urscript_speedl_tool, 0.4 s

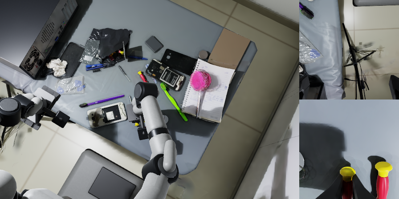R -32 1422 236, 15 98 -14, -98 12 -17, 11. L -364 1246 230, 0 100 -2, -51 -2 -86, 89. Camera 1438, -1 98 21, 100 1 0

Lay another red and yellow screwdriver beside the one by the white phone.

speedl(in_tool([-0.002, -0.001, 0.001, 0.00, 0.00, 0.00]), a=5) # right
rq_move(255) # right
speedl(in_tool([0.000, 0.000, 0.000, 0.00, 0.00, 0.00]), a=5) # left
rq_move(2) # left
